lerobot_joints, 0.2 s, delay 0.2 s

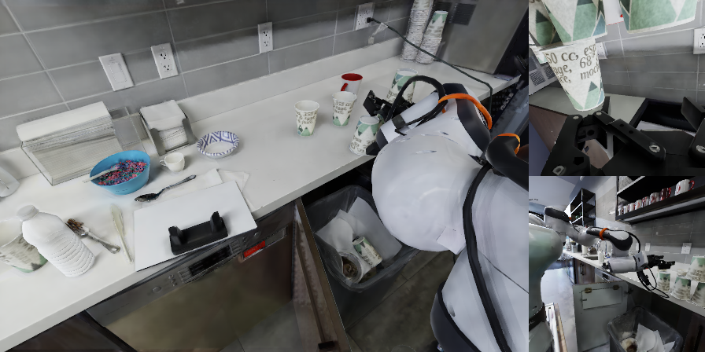R joints 78 71 -81 -136 -143 144 -125, 621 -169 197, 85 -51 11, 48 85 21, 88. Camera 173 502 538, 66 -36 -66, -52 -85 -6
{"j1.pos": 77.9, "j2.pos": 71.1, "j3.pos": -81.3, "j4.pos": -136.3, "j5.pos": -142.9, "j6.pos": 144.2, "j7.pos": -125.2, "grip.pos": 100}

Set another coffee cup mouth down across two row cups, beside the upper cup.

{"j1.pos": 76.9, "j2.pos": 64.8, "j3.pos": -82.1, "j4.pos": -126.7, "j5.pos": -138.6, "j6.pos": 155.8, "j7.pos": -126.0, "grip.pos": 100}
